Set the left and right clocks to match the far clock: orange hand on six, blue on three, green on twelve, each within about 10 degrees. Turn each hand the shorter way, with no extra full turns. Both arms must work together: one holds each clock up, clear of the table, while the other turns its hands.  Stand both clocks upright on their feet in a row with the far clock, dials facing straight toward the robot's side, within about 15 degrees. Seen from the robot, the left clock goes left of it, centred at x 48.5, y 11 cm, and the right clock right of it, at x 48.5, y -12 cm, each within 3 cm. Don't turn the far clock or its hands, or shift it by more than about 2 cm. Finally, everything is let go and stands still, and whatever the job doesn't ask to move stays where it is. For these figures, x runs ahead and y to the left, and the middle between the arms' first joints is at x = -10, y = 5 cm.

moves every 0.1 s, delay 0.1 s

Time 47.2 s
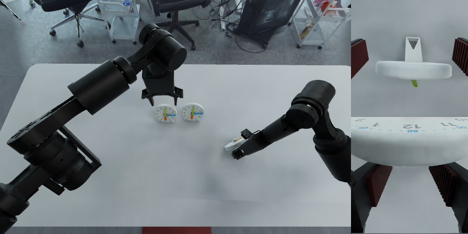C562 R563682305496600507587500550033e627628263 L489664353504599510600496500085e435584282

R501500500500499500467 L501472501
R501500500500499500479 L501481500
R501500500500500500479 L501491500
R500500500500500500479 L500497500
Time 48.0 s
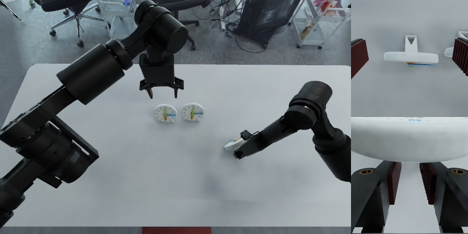C562 R563682305496600507586500551022e628627264 L490655353505599510600495500085e434580284

R500497500 L504496496501504499500
R500493500 L508493492503508498500
R497487501501497501490 L517488484506517495500
R495482502502495503490 L523484476508524493500
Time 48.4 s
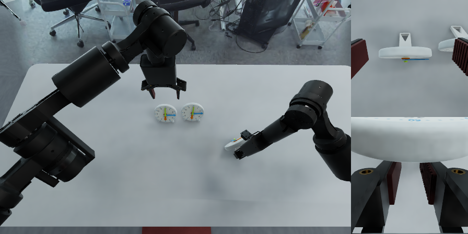C562 R563680305496600507585500553022e629626264 L494652350510598514599492487085e429585285

R488484503504488507490 L523486473509527492500
R482488505505481510490 L523490472509528492500
R480491505506478511490e526495495 L522493471509529492500
R479492505507477512490e528495493 L522494471509528492500
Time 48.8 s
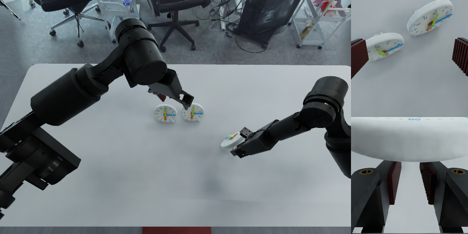C562 R555674307480597511568506573022e634625264 L504646338528594519583486445085e417596285

R479493504507476513490 L523494470509528491500
R479493504507476513490 L522495470509528492500
R479493504507477513490 L522495471509527492500
R478493505506477513490 L523494470509528491500
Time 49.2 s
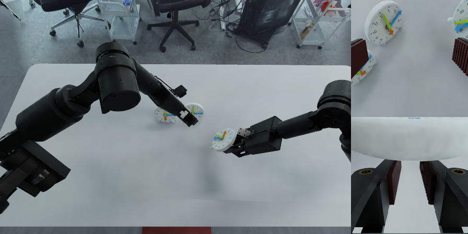C562 R545671308457590510534506594022e642624260 L514644326547587516550488414085e408604283

R479494504506478512490 L522494470509527492500
R479493504505479512490 L522494470509527492500
R486495503503485508490 L522499474507523493500
R490496503502491506490 L521503479505519494500
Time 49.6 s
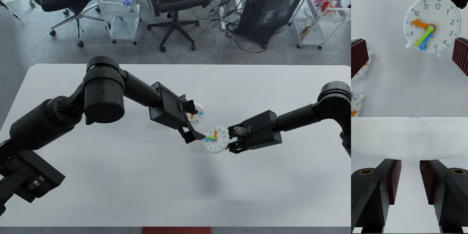C562 R538669310443582501503501600022e644625259 L523641315561579505511498401085e405608280

R495498501501496503490 L519509487502511497500
L517515494500504499500
L513514497
L508511498
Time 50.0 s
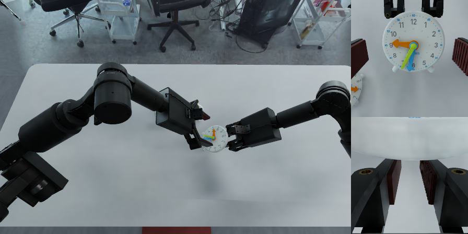C562 R537668310440580500499500600022e644625259 L530644311565576500500500400085e407610279

L504505499
L501502499
hold
hold
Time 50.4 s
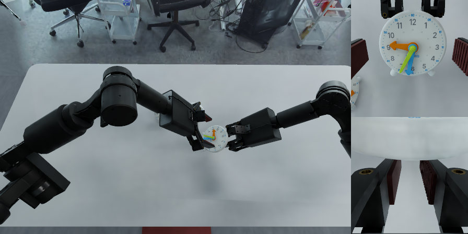C562 R537668310440580500499500600022e644625259 L531645311565576500500500400085e407612278

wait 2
L498507495496495500500
L495513491491489500500
L491523486485483501500
L489528480481478501500
L493526484485483500500
